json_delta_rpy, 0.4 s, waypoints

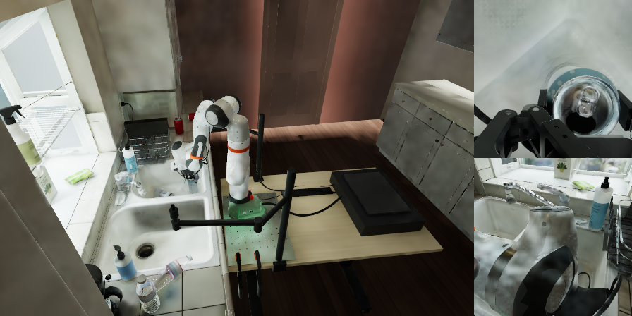R 285 -245 -101, -15 -21 -97, -80 60 0, 66. Camera 128 1158 1090, -8 -80 -59, -99 10 0

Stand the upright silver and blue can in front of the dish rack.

{"arm": {"position": {"x": 18.6, "y": 0.0, "z": 102.1}, "rotation": {"roll": -0.1, "pitch": 1.6, "yaw": -3.2}, "grip": 0.74}}
